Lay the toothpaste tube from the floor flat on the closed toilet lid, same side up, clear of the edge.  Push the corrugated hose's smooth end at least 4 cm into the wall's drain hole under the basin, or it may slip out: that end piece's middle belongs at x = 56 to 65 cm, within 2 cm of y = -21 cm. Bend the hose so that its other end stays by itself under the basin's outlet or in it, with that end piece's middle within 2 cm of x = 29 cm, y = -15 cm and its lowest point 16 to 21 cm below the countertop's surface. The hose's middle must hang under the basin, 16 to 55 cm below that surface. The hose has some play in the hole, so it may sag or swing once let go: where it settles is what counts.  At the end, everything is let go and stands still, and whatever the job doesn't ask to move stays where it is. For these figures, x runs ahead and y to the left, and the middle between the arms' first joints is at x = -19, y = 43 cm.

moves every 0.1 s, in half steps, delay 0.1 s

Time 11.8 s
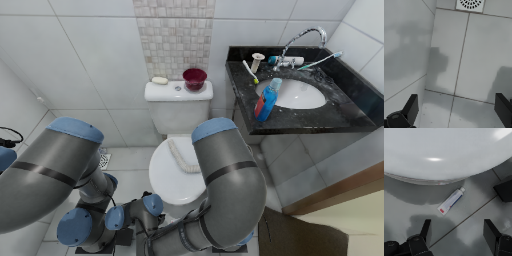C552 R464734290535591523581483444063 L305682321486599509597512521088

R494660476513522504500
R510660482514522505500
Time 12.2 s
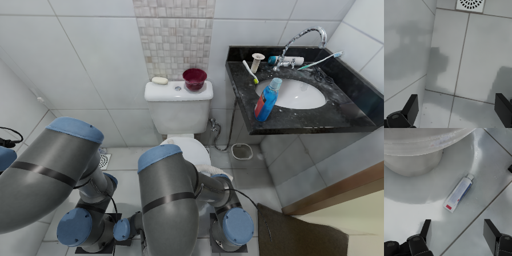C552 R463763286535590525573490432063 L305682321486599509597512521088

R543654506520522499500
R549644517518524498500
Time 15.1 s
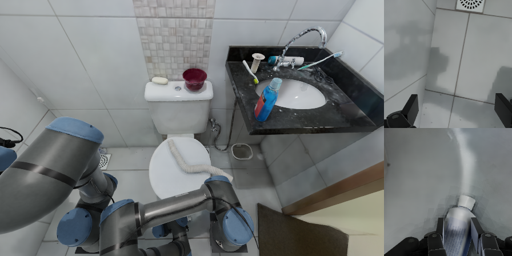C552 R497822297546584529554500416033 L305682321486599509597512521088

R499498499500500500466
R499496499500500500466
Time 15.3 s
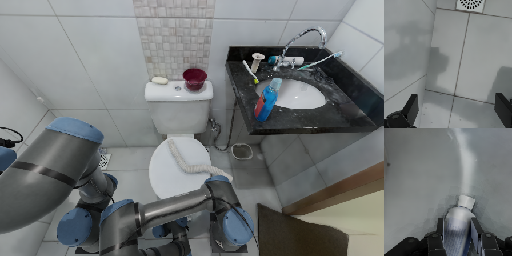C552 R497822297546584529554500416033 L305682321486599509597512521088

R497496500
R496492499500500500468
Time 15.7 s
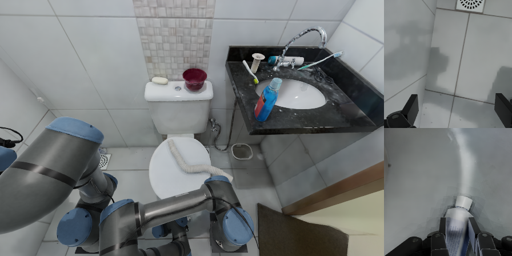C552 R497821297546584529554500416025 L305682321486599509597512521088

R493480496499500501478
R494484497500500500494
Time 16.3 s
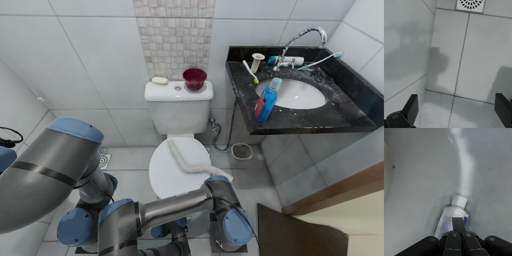C552 R496818296546584530554500416000 L305682321486599509597512521088

R497496500500504500540
R496490499500506497540
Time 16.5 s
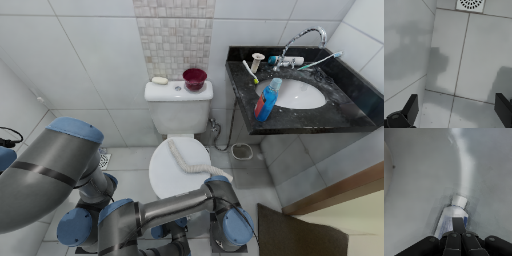C552 R496818296546584530554500416000 L305682321486599509597512521088

R492484500504516490540
R489480503508526483540
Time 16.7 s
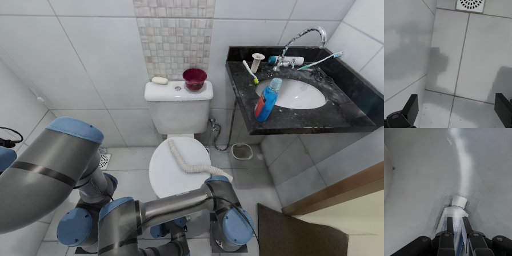C552 R496817296548583529552500415019 L305682321486599509597512521088

R486482506511534478536
R486486506511536478524
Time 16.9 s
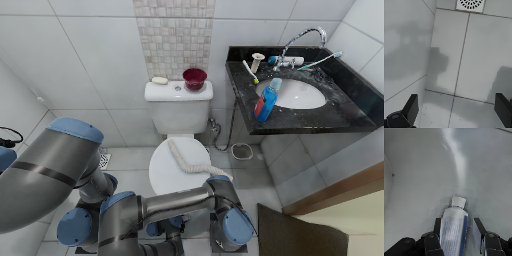C552 R495815297555579527544499410045 L305682321486599509597512521088

R492492503508524485511
R494496500503510494500
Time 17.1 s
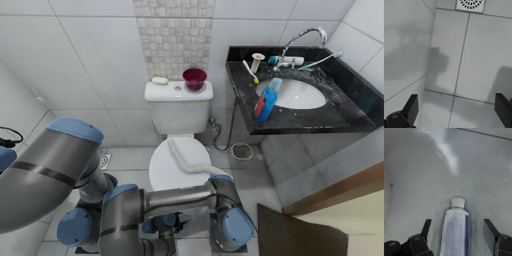C552 R493814297563574523534500406062 L305682321486599509597512521088

hold
hold
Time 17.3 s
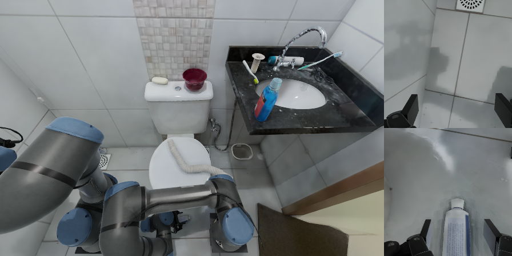C552 R493814297565573522532500405063 L305682321486599509597512521088

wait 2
R503508500
R506516500
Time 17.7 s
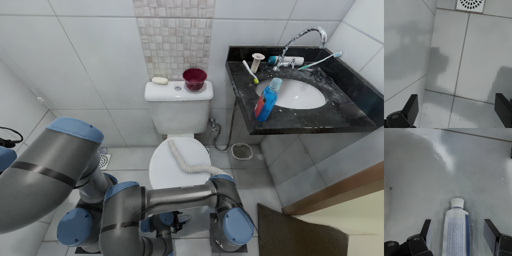C552 R493814297565573522532500405063 L305682321486599509597512521088

R511528502
R516536503
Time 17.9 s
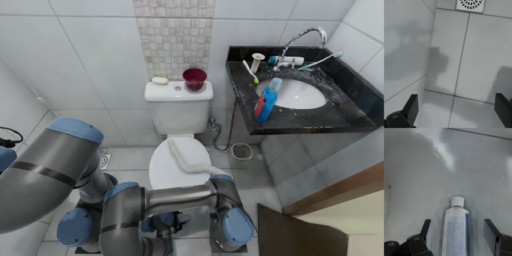C552 R493815297564573522532500405063 L305682321486599509597512521088

R516534503
R514530505
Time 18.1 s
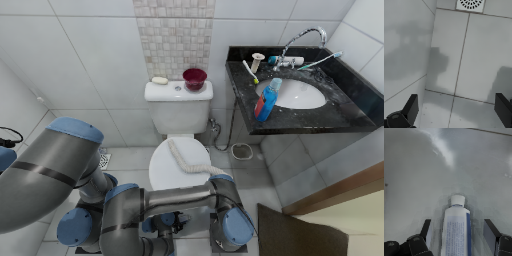C552 R494818297564573522532500405063 L305682321486599509597512521088

R510516504
R506508503
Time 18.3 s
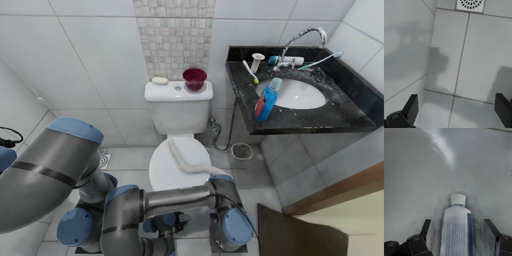C552 R495821297564573522532500405063 L305682321486599509597512521088

R504502501500500500460
R504502501500500500460
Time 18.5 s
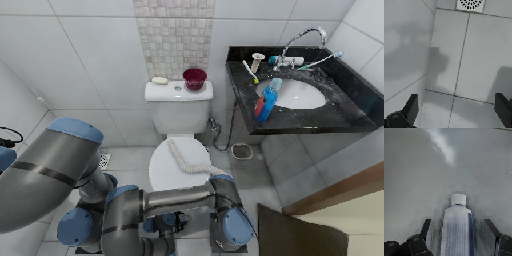C552 R495821298564573522532500405062 L305682321486599509597512521088

R504502501500500500460
R504500501501500499460
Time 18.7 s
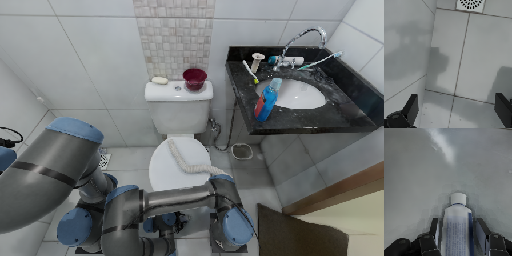C552 R495821298564574522532500405038 L305682321486599509597512521088

R504500501501500499469
R503500500501500499470
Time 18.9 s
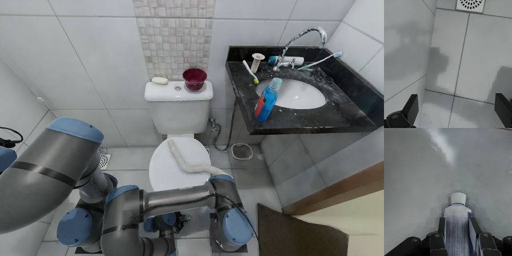C552 R496821298564573522532500405030 L305682321486599509597512521088

R500500500500500500470
hold
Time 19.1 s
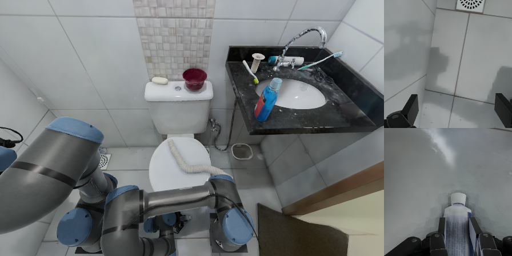C552 R496821298565573522532500405030 L305682321486599509597512521088

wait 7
R499498499
R499496499
R496492499
R496488499
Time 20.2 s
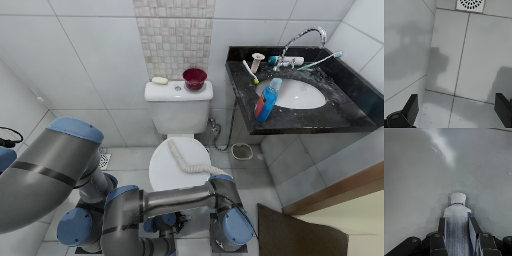C552 R496821298564573522532500405030 L305682321486599509597512521088

R494482497
R493478496
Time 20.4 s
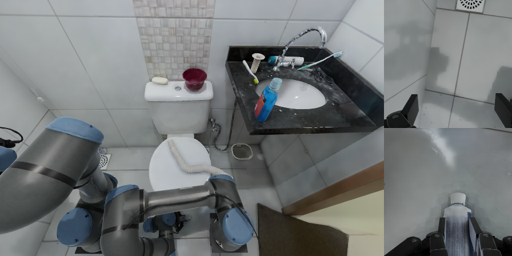C552 R495820298564573522532500405030 L305682321486599509597512521088

R494486497
R497494497
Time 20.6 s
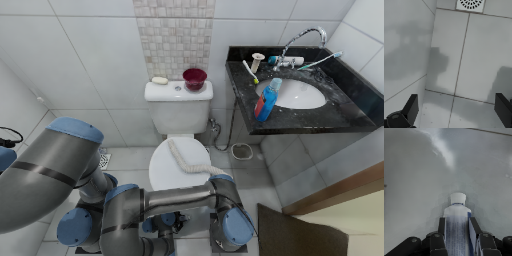C552 R495818297564573522532500405030 L305682321486599509597512521088

hold
hold
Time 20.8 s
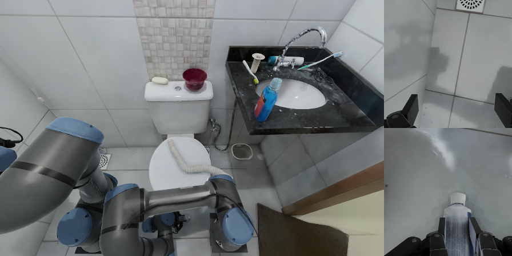C552 R494817297564573522532500405030 L305682321486599509597512521088

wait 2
R499492499
R494484497
R485458481502504504490
R480438466502506507490
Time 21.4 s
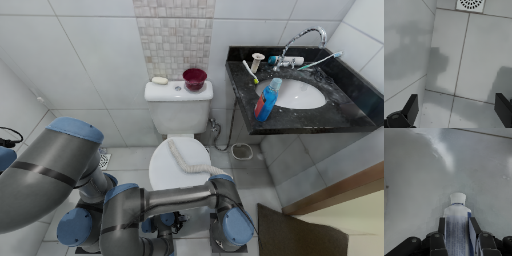C552 R494815297564573522532500405030 L305682321486599509597512521088

R471404445503514511490
R467386435504520514490
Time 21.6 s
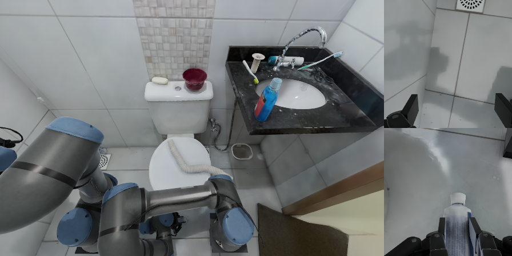C552 R492809293563575521530502405030 L305682321486599509597512521088

R465362434501526514490
R470354441495528512490
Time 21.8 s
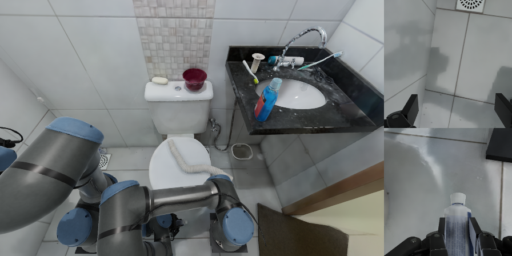C552 R489798287561577518523504403030 L305682321486599509597512521088

R478344456489526509490
R484342467486524509490
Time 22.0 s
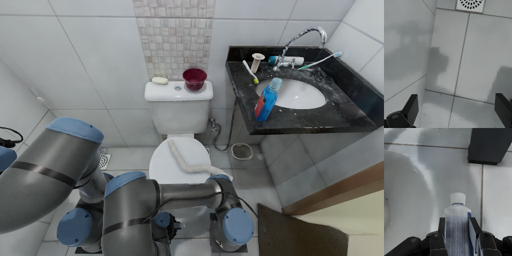C552 R486784282560579511514503401030 L305682321486599509597512521088

R496338480487518512490
R502336486487512515490
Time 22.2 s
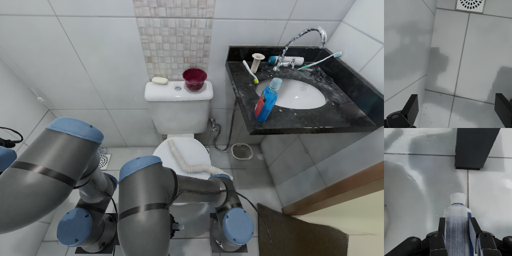C552 R485770279558581503507499400030 L305682321486599509597512521088

R511336494491506516490
R514338496491502516490
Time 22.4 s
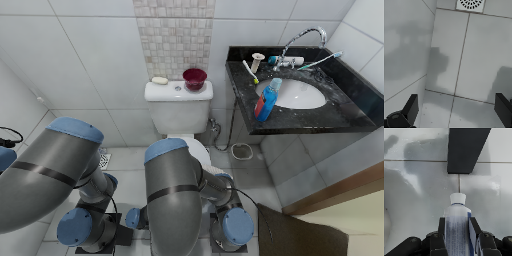C552 R486755278554584498504495400030 L305682321486599509597512521088

R518340513498502511490
R518342524499504507490
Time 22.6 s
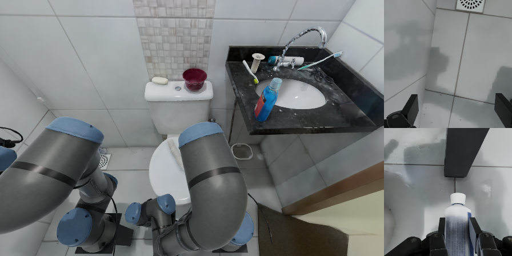C552 R487740278550586496503493400030 L305682321486599509597512521088

R517354556505506494490
R518364575506508487490
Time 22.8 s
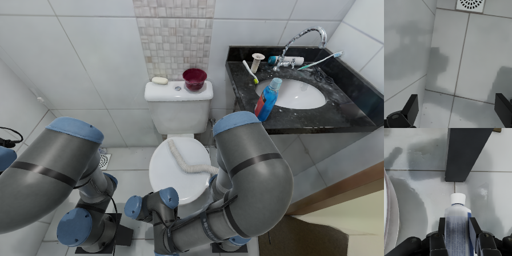C552 R489725281549587496502494400030 L305682321486599509597512521088

R519396608509510478490
R523420625507512477490
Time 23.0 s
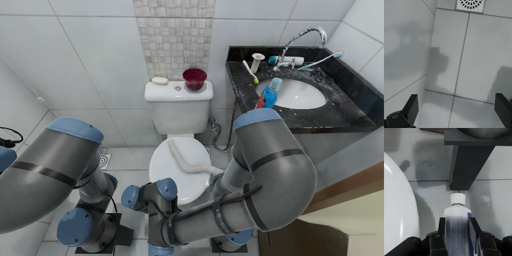C552 R491713288554584496499496400030 L305682321486599509597512521088

R524462642504512474490
R524488645502512477490
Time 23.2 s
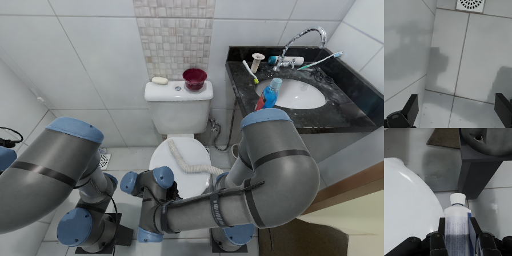C552 R493707300560580496495499400030 L305682321486599509597512521088

R521524623501510484490
R517540598499506489490
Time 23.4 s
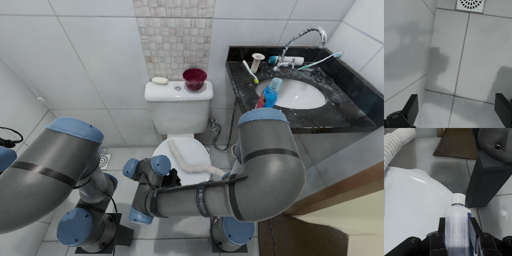C552 R495707313565576494491500400030 L305682321486599509597512521088

R509552556500502494490
R503550532
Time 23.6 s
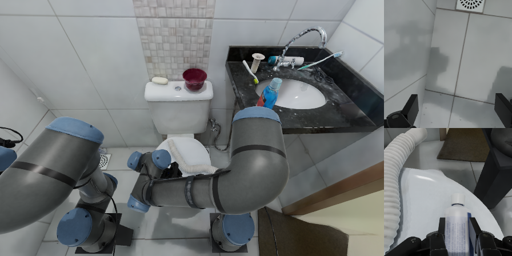C552 R497711321567574492489500401030 L305682321486599509597512521088

R500540508
R502530504
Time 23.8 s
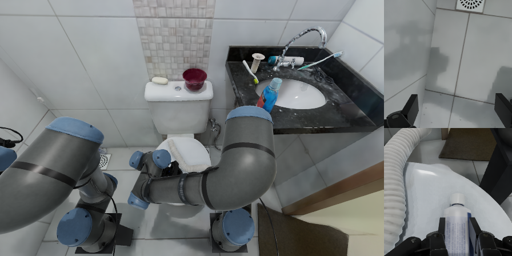C552 R497715323567574492489500401030 L305682321486599509597512521088

R500514500501500499522
R500506500501500499522
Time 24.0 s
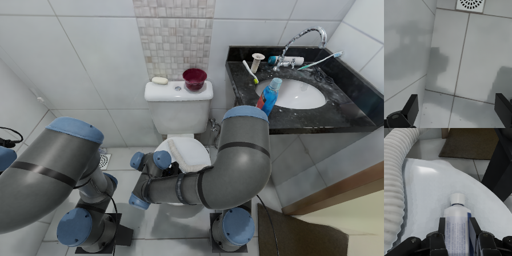C552 R497717324567573492489500401030 L305682321486599509597512521088

R500500500500500500522
R499500501500500500517
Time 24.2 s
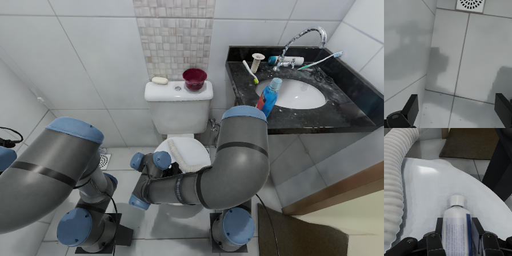C552 R497717324568573493489500401042 L305682321486599509597512521088

hold
hold
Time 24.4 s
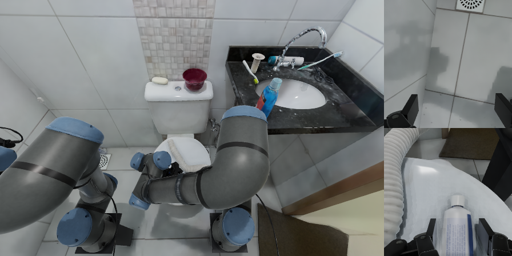C552 R497717324568573493489500401052 L305682321486599509597512521088

hold
hold
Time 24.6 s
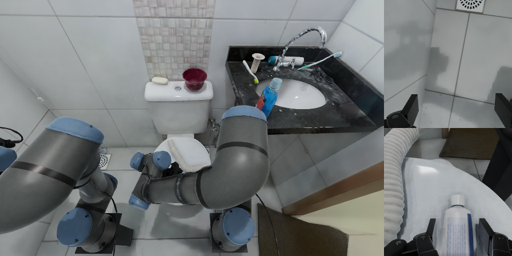C552 R497717324568573493489500401052 L305682321486599509597512521088

R497490500 L505500512497504503500
R494480500 L513502525495508506500
R505460507499502504500 L529502558491518513500
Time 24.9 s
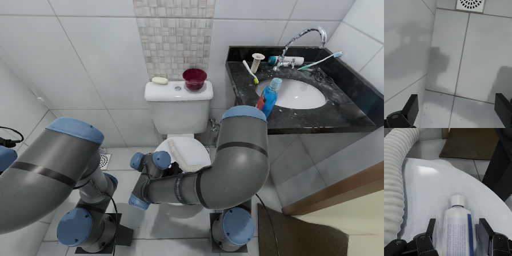C552 R497717324568573493489500401052 L306682322485598509597513519088

R518446513500504508500 L541502577488526519500
R553438528501510517522 L561498608485534529500
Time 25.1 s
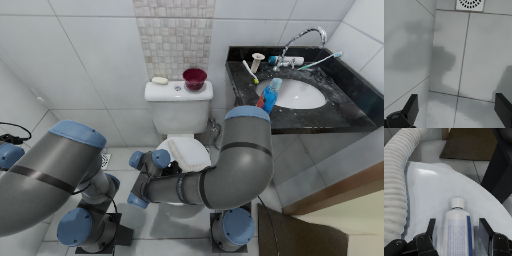C552 R497713324567574492488500401052 L308682327481598507598518513088

R577442537501512523522 L574494622483538534500
R613458550503518530522 L591484627485540541500
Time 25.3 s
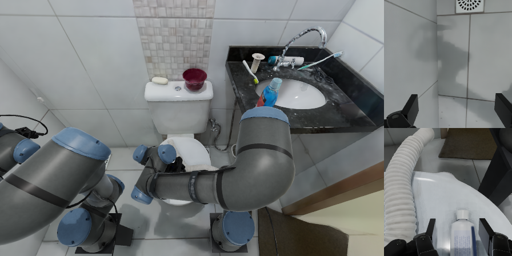C552 R502707327563577490485500401059 L314682337473596504596527501088

R626474557505518534509 L599474618488540543500
R637492560508520534500 L614458594497540546500
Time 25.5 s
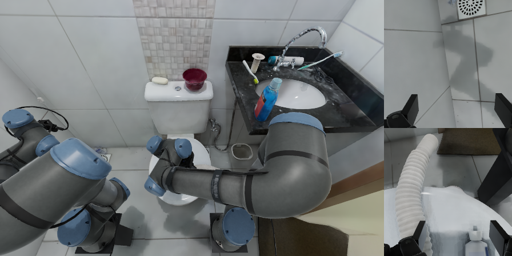C552 R512704332554583488480499402074 L322680348461592504591539487088

R629500559510518531500 L621446578503540548500
R609506552508516524500 L629432548511540545500
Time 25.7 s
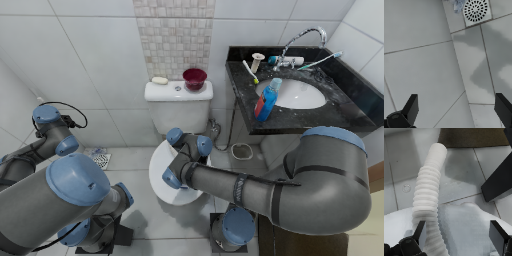C552 R525703337545589487474499403074 L332676357449585509582552476088

R590506543510514519500 L632424532517540544500
R549504523505508510500 L628418510521540537500
